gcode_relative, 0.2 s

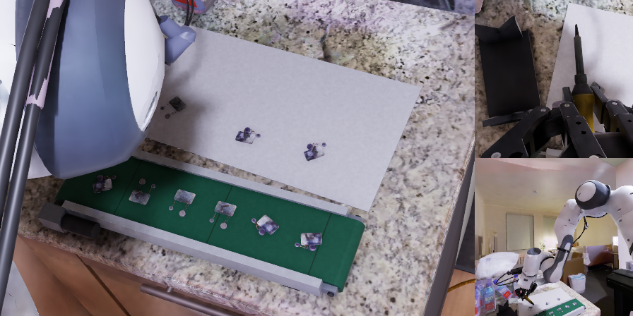R 608 126 98, 44 -5 -90, -11 -99 0, 25. Camera 9 -204 863, 51 19 -84, 10 -98 -16

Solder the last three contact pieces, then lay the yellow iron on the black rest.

G91 G1 X15.6 Y25.7 Z0.0 A-0.4 B-2.8 C3.9 S0.0
